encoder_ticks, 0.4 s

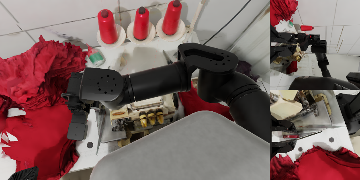R joints -71 0 93 -91 26 20 87, 337 147 114, 5 0 -100, 30 96 2, 20. L joints 72 5 53 -135 49 -12 -79, 148 291 324, 64 -76 -9, -77 -64 0, 0. Camera 148 31 856, 29 -6 -95, -19 -98 0
1241,2045,3111,1008,2338,2271,3041,20,2866,2103,2650,509,2600,1909,1150,0

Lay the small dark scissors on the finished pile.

1214,2047,3112,994,2312,2283,3045,20,2866,2103,2650,509,2600,1909,1150,0
